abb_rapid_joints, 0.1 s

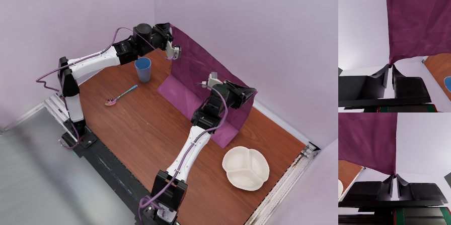R joints 15 93 93 -8 16 -89, 511 -245 407, 99 -1 -14, 14 1 99, 9. L joints -21 99 101 -9 -18 88, 529 203 412, 99 -3 -13, -13 1 -99, 9. Camera -99 -430 1192, 36 36 -86, 71 -71 0
T_ROB_R: MoveAbsJ [15.4,93.1,93.4,-8.0,16.3,-88.7], vmax, fine, tool0;
T_ROB_R: g_MoveTo 8.6;
T_ROB_L: MoveAbsJ [-20.9,99.2,100.6,-8.7,-18.1,88.2], vmax, fine, tool0;
T_ROB_L: g_MoveTo 8.7;

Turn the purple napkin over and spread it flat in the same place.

T_ROB_R: MoveAbsJ [13.0,101.7,103.8,0.4,15.4,-91.3], vmax, fine, tool0;
T_ROB_R: g_MoveTo 0.0;
T_ROB_L: MoveAbsJ [-18.6,108.1,112.5,-2.4,-15.8,91.1], vmax, fine, tool0;
T_ROB_L: g_MoveTo 0.0;
